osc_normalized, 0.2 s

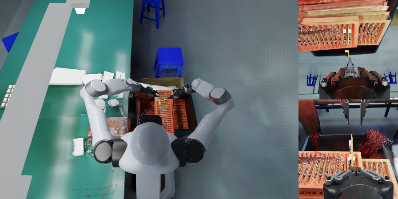R 529 -179 -24, -1 69 -72, 100 1 0, 2. L 531 -84 40, 1 -84 -54, 100 0 0, 30. Camera -143 10 1265, 46 -1 -89, -1 -100 1

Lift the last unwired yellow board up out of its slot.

[-0.003, 0.000, 0.020, 0.073, -0.001, 0.001, 1.00, 0.000, 0.000, 0.000, 0.000, 0.000, 0.000, 0.34]
